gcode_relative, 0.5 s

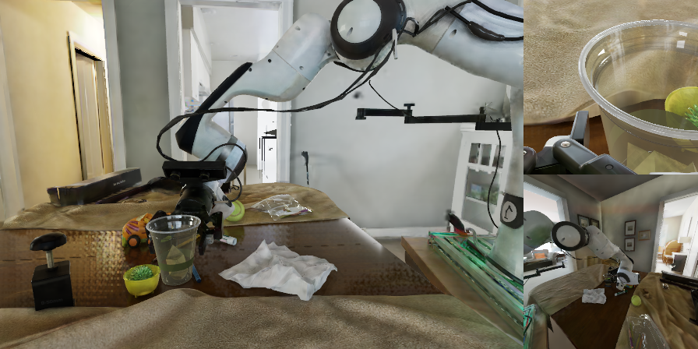R 638 84 57, -10 93 -35, 99 11 0, 88. Camera 405 545 282, 16 -97 -17, -99 -16 0

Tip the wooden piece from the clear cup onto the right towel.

G91 G1 X1.3 Y0.1 Z0.2
